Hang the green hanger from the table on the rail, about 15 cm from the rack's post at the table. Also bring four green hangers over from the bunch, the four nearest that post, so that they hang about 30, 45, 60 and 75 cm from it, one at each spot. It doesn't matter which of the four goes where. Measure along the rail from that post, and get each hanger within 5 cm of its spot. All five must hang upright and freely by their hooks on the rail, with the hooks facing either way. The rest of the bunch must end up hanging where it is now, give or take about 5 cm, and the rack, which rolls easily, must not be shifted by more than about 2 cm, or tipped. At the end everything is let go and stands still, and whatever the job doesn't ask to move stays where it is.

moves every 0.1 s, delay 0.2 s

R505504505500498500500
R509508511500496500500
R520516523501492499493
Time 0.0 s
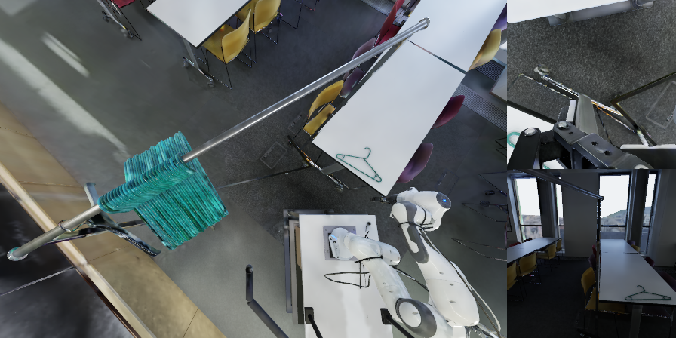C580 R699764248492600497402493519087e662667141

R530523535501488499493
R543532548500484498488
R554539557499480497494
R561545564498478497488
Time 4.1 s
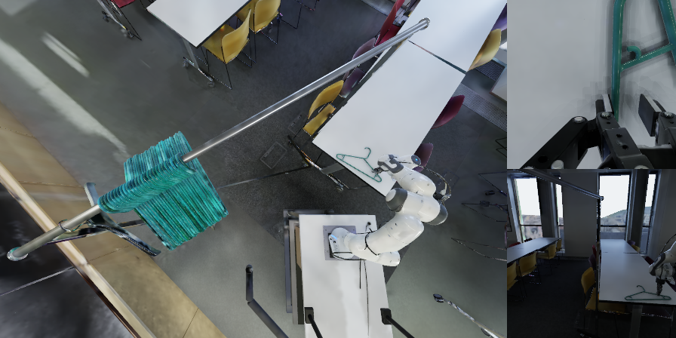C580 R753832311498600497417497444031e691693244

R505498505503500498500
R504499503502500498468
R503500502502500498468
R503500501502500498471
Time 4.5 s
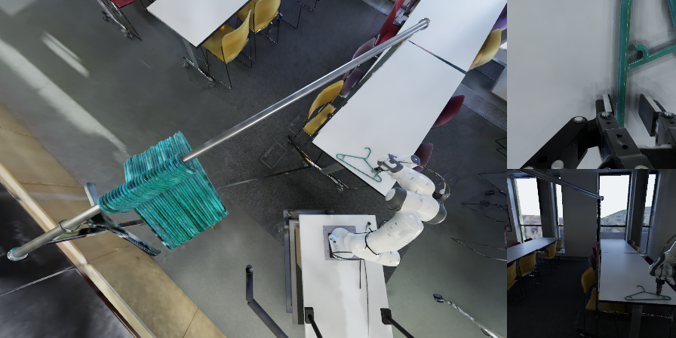C580 R754832312498600497417497444031e691694245

R502500500501500499481
R500501498500500499492
R499501498500500500492
R499501498500500500492
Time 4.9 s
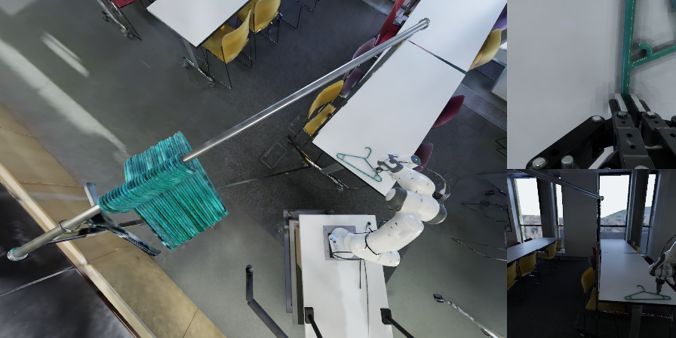C580 R755832313500600499417499444008e691694245

R499501498
R499501498
R499501498
R499501498
R499501497
R499492497
R499483497
R498465497
R498447497500500499492
R492431496501500498492
R485421492500501497492
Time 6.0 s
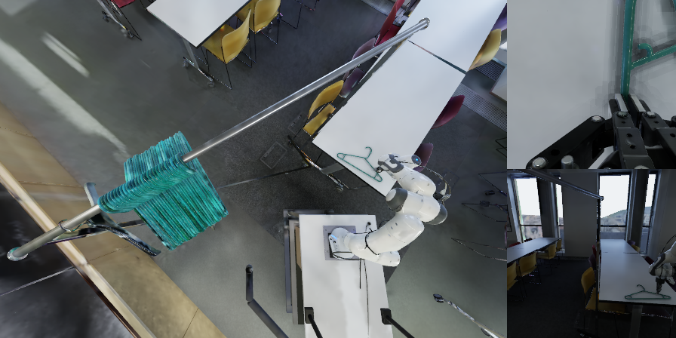C580 R755831313500600500417500444008e691694245

R471416488502503494492
R459414485503505492492
R447413483506506488492
R440412482510507485492
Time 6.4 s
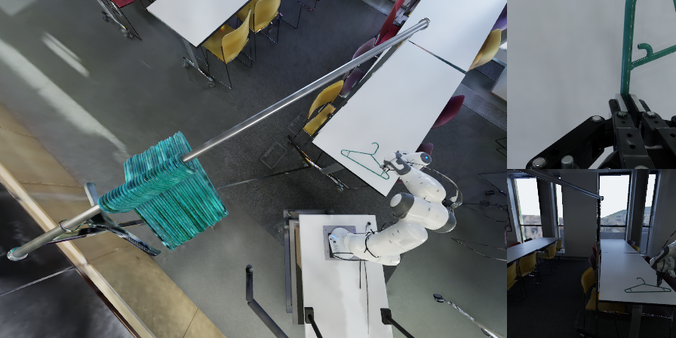C580 R755813316505600505418507444008e687684238

R435413481512508484492
R433414479514508485492
R434415479516508486492
R438415479517509486492
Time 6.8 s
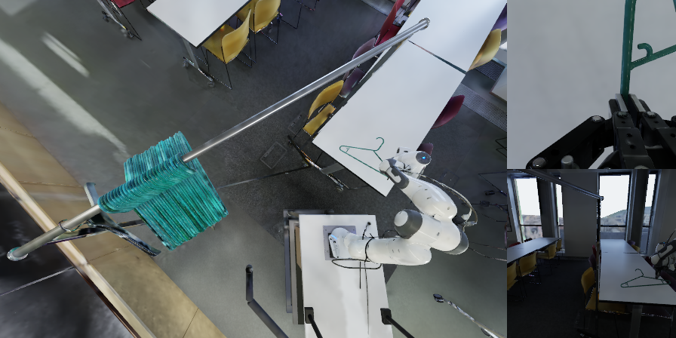C580 R740785316525596513418528449008e675667217

R442415479517509486492
R446414478516510485492
R450413479516510484492
R454412481516510483492
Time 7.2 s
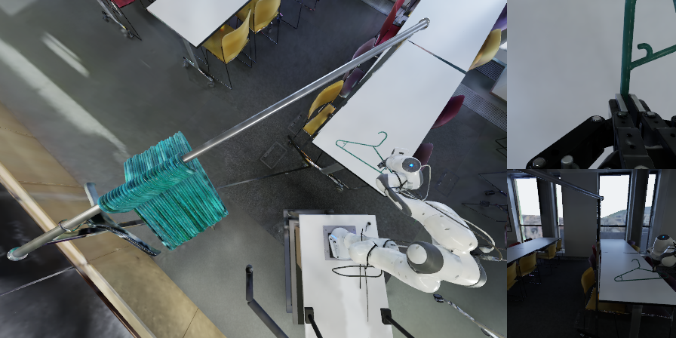C580 R720762315540587527422548459008e673658192

R458413481517510482492
R461413482517511481492
R463413484518511481492
R463412485519511481492
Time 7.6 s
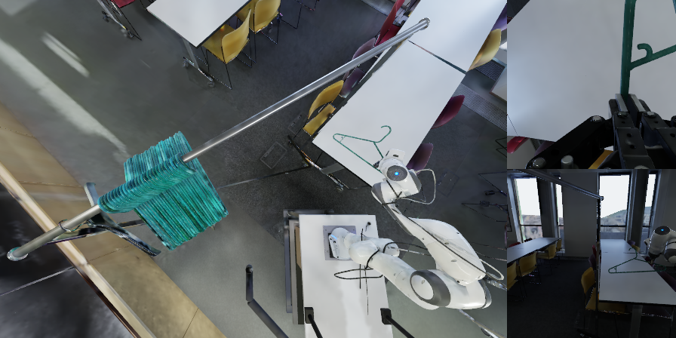C580 R701737312554575538430565472007e672658173

R464409488519510481492
R463407491520510482492
R462405494521510482492
R461405496521509482492
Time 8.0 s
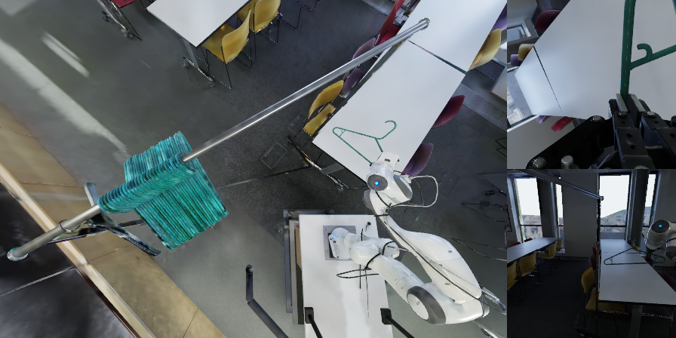C580 R686718309566560546440578484007e669659163

R460406504521509483492
R459407512521508485492
R458411527520508487492
R458416540518508488492
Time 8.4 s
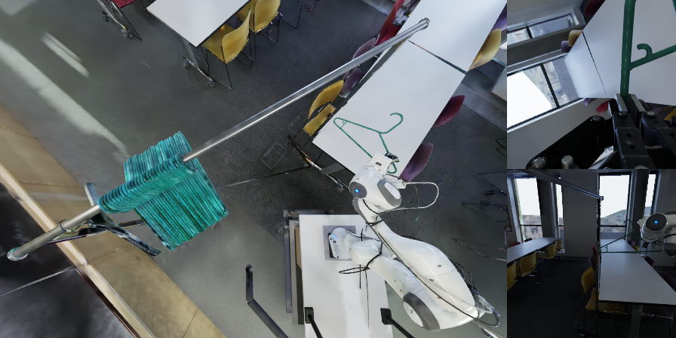C580 R669690307577535553457590503007e664659162

R459423554516509490492
R460428564515509492492
R463435572514508494492
R465440577513508496492
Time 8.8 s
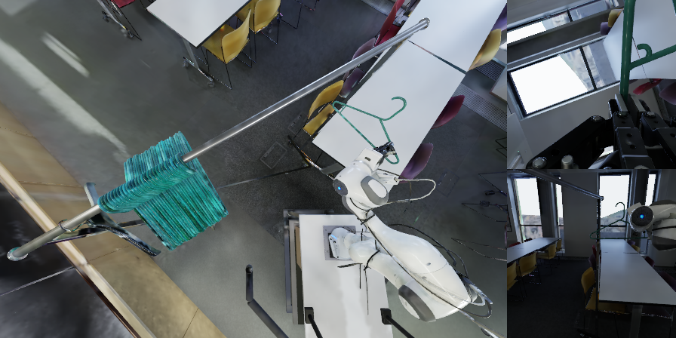C580 R654670313580518557469594515007e660658170

R472448572511508498492
R477454565509508499492
R486463549507508501492
R491470535506508501492
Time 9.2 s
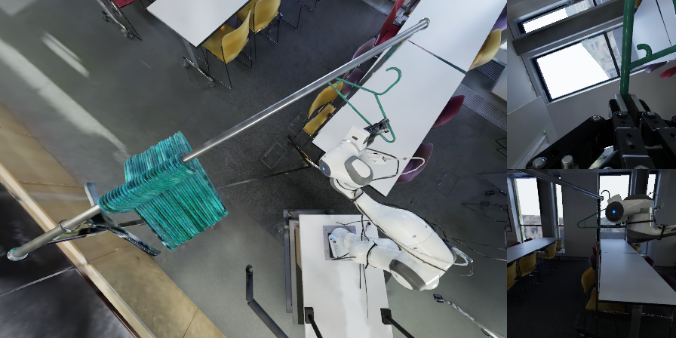C580 R640654333581504559477594525007e654659195

R499477518505508502492
R503481507504508502492
R507484499504507502492
R508484496504507501492
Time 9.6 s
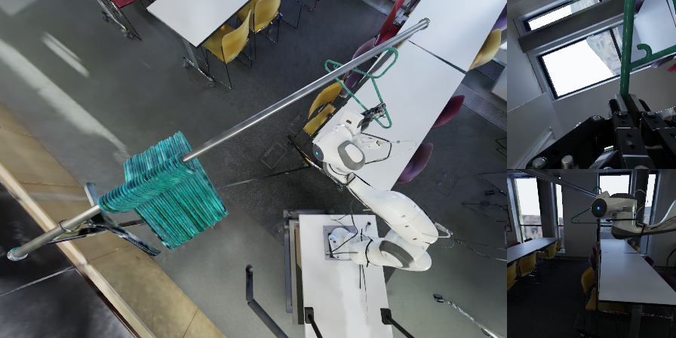C580 R634648347582501558478593529007e649665212

R509485494504507500492
R509486494504507500492
R508489495503505500492
R506493498502504500492
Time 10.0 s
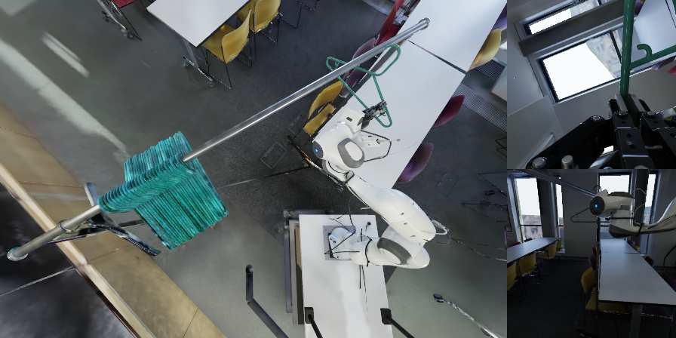C580 R634646348583502556478593530007e648667215

R504496499
R502498499
hold
hold
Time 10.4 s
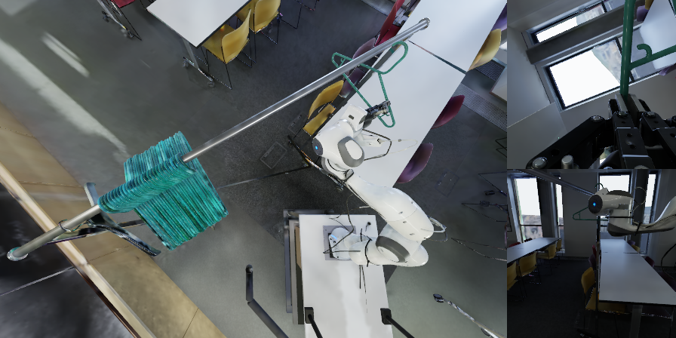C580 R635644347585501553479592533007e647668217

hold
hold
R497500505
R494500510
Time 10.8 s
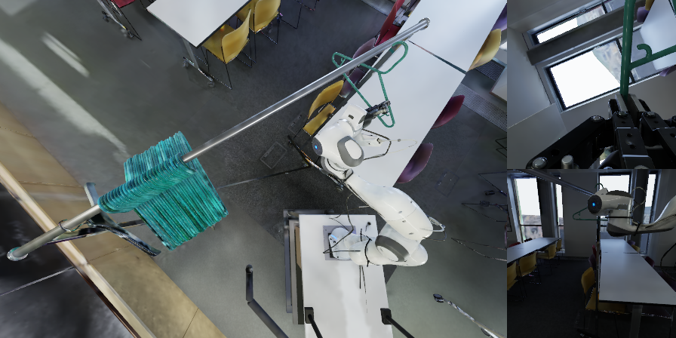C580 R635644347585501552479592533007e647668217

R488501521
R483503529
R482510533
R482518533
R488523525
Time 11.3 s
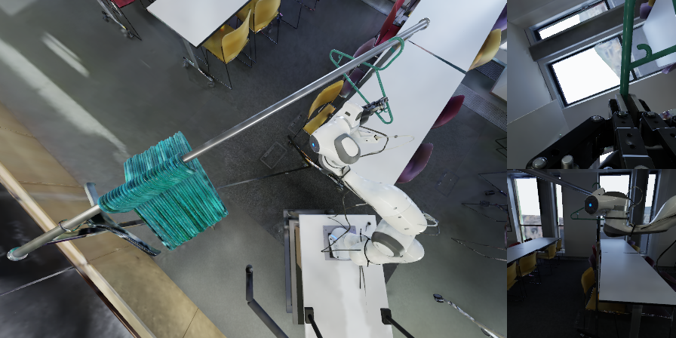C580 R632643350585499553480592533007e645670221

R494525516
R498521508
R500516503
R501510500502500502492
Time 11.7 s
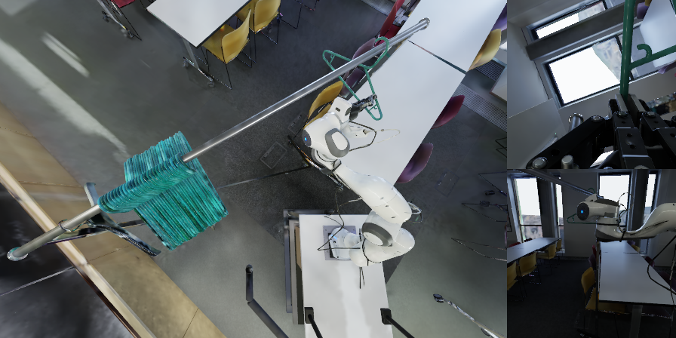C580 R628650358585500553481593532007e640678229

R501506499502500502492
R501505498
R501505498
R501505498
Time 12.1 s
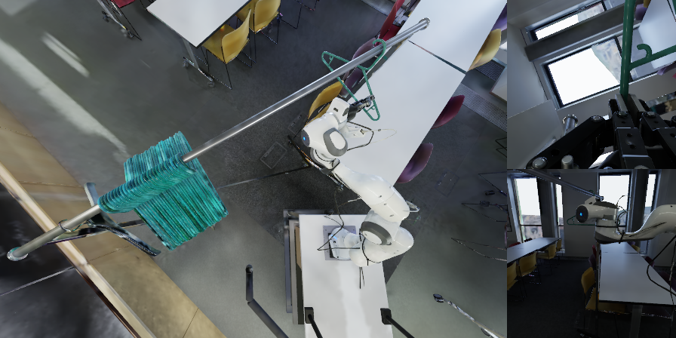C580 R628652359585500552481593532007e640679230

R501505498
R501504498
R501503498
R502502498
R502501498
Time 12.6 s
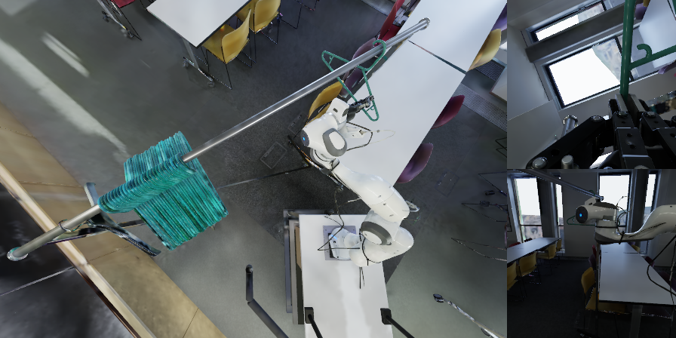C580 R627653359585500552480592533007e640679230

R502499498
R502498498
R501498499
hold
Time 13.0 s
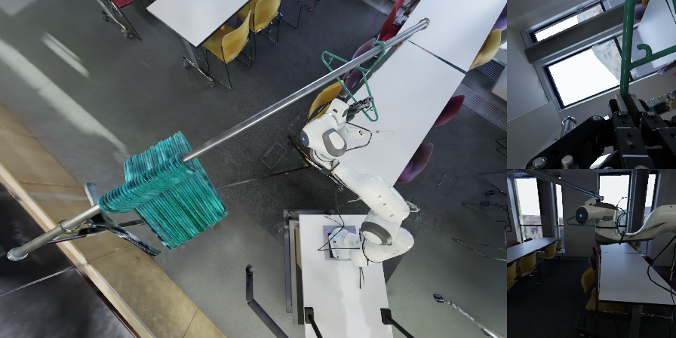C580 R628654359585500552479592533007e640678229

hold
hold
R500501502
hold
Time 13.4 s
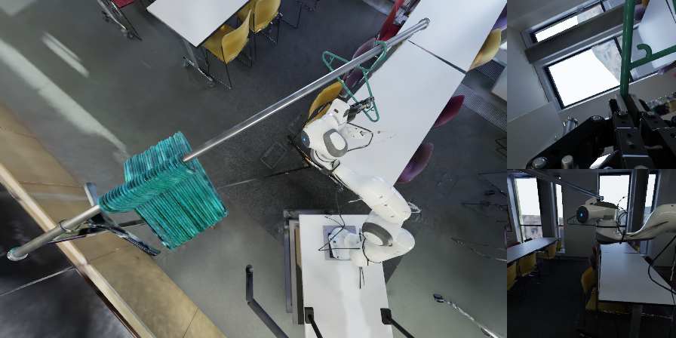C580 R628653358585500552479592533007e640678229

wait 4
R499500501500499500527
R499500501500499500527
R499500501500499500527
R499500501500499500517
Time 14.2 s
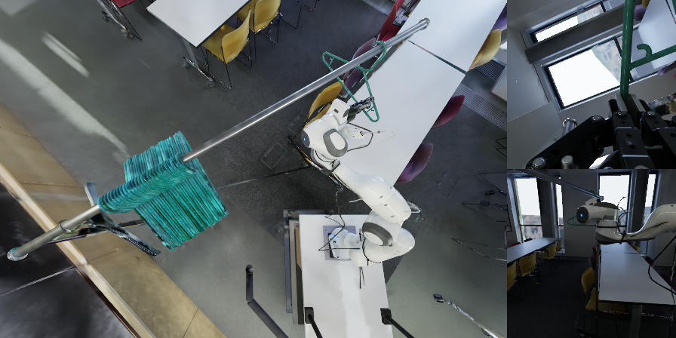C580 R628654358586500552479592533008e640678229

R492500496500499500508
R485501492
R473502485
R463503479499499501500
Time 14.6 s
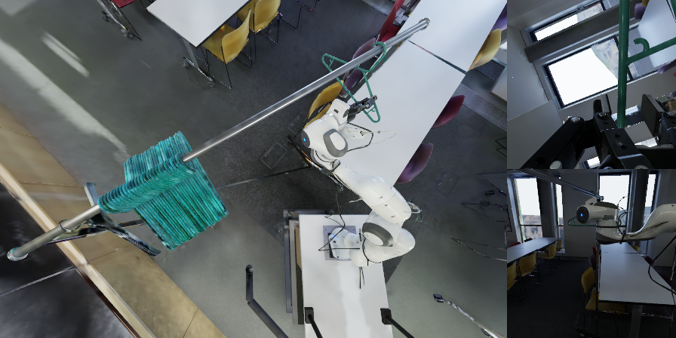C580 R627653358585500553479592533035e640677228

R452517478495495504500
R446531479491491508500
R439546483487486511500
R435554486484482513500
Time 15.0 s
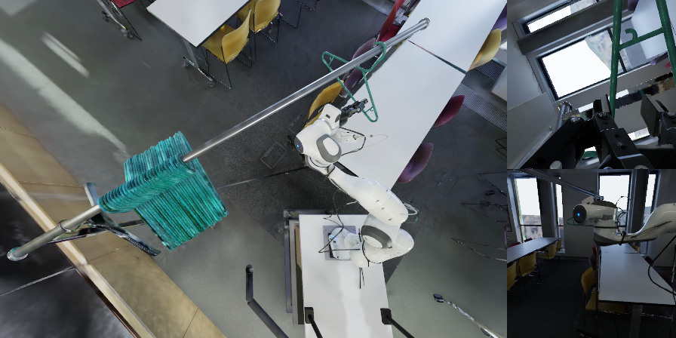C580 R616656355581504558475592529035e638677227

R432557489483478514500
R432558491483477515500
R432556488483476516500
R432555486483476517500
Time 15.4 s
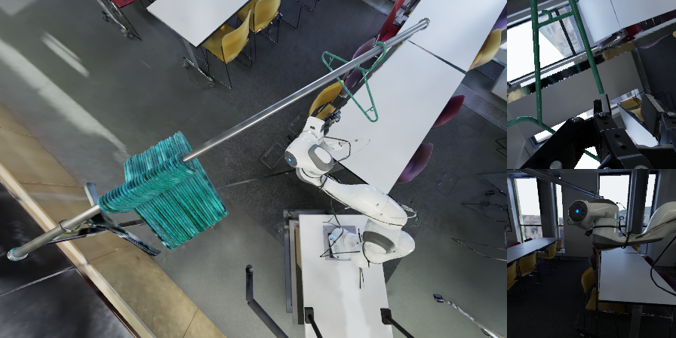C580 R594673351566526570458590507035e637675223

R431551479483477518500
R430547473483478518500
R430542466483479519500
R429538462483479519500
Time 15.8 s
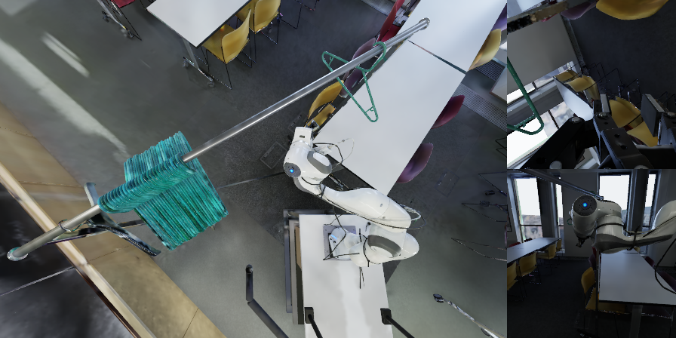C580 R570691345539551577443579477035e639673221

R430532457483480520500
R432528453483481520500
R433522450483482521500
R433518447483482521500
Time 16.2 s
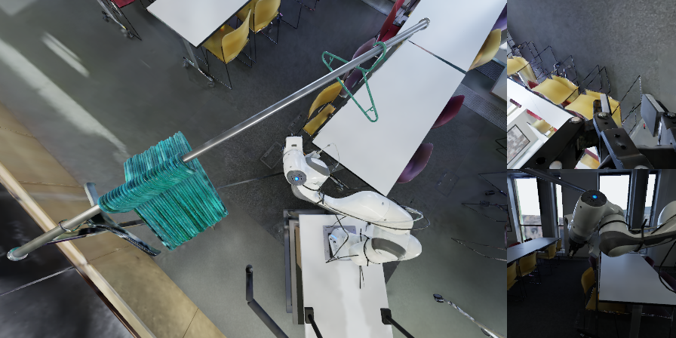C580 R549702334512568572435560454035e641671220

R434512444483483523500
R435507443482484524500
R438500441481485526500
R440494439481486527500
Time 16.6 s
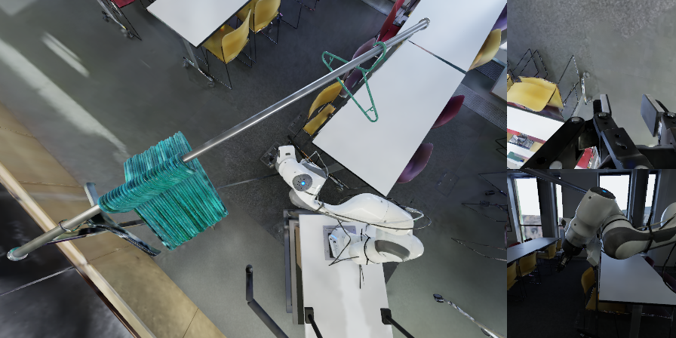C580 R523710313477581554434528431035e642670219

R443486439480488528500
R446481439480489529500
R450474442479491530500
R453471445478493530500
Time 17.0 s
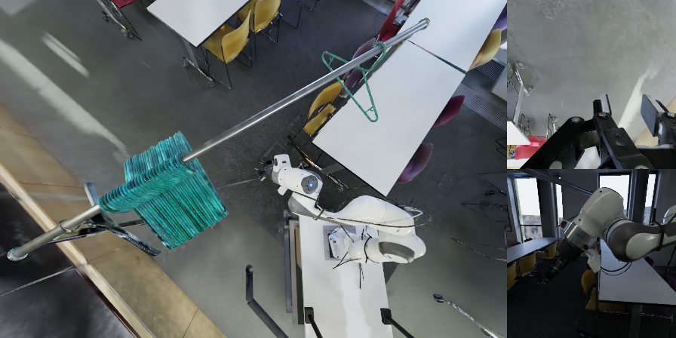C580 R504709292448579532440492420035e644669218

R460466451477495531500
R464462456476496531500
R472457463474499531500
R477452468473501531500
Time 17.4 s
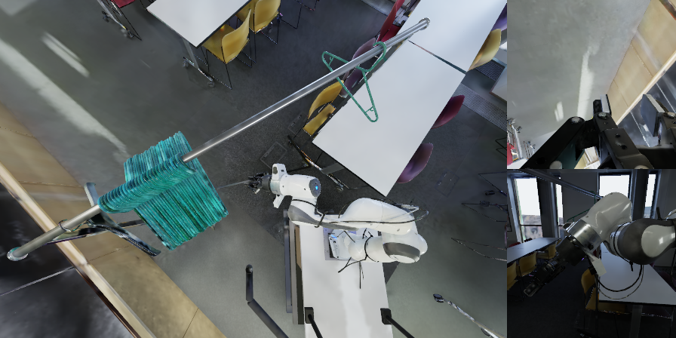C580 R491702274427567514450461423035e646669219

R482450474472504530500
R486450477471506529500
R489453481470508527500
R492456484469510526500
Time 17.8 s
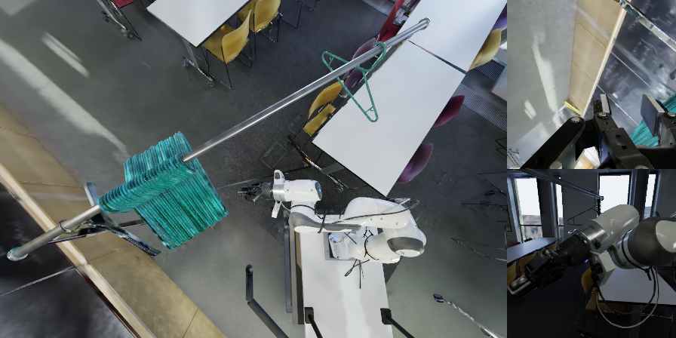C580 R483691260410544500465430438035e649671224

R494459488468511525500
R495461491468512523500
R495466494471512520495
R495469497474511518495
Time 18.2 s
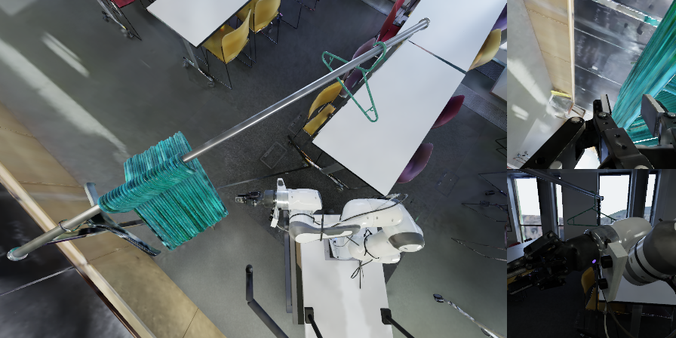C580 R480681253402520501480408465035e650674227

R496474501480508514500
R496477504484506511500
R497482508489503508500
R497484511493502506500
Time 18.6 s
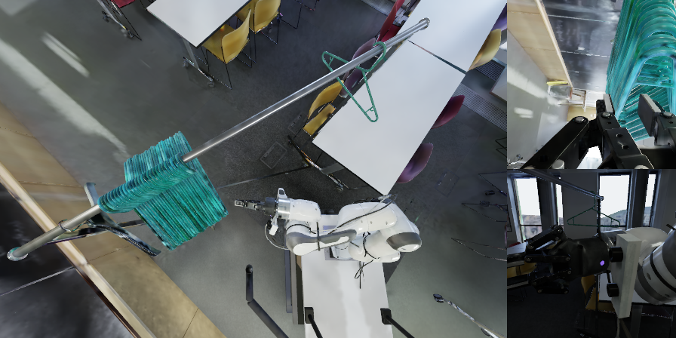C580 R480675248401505511494400493030e646674227

R497486511495501505500
R497486511496500504500
R496486510497500504500
R496486509497500504500
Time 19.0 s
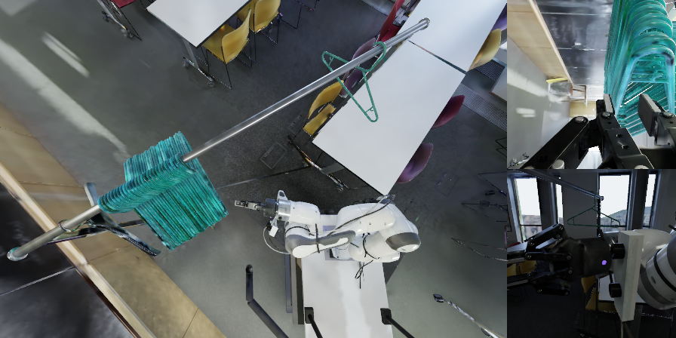C580 R480674248401503513497400498030e645675227

R496486508498499503500
R496489506498499503500
R497493503
R498497501
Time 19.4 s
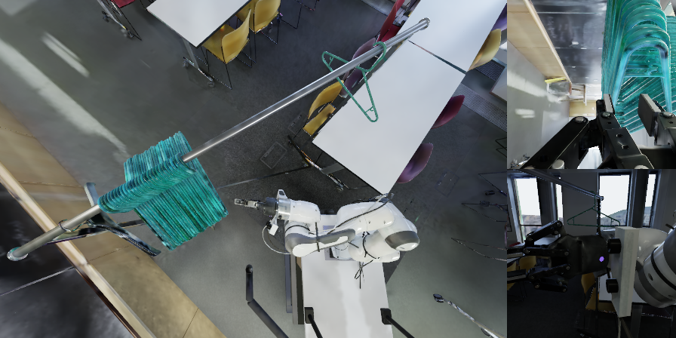C580 R480671250401501514499400501030e644676228

hold
R499500498
R500501498
R500501498
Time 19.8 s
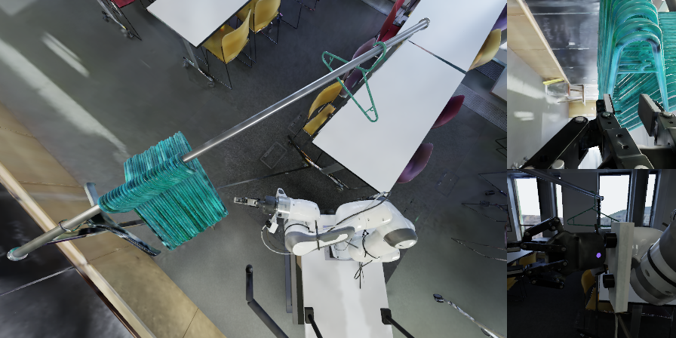C580 R479670251401499514501400503030e644677229

hold
hold
hold
hold
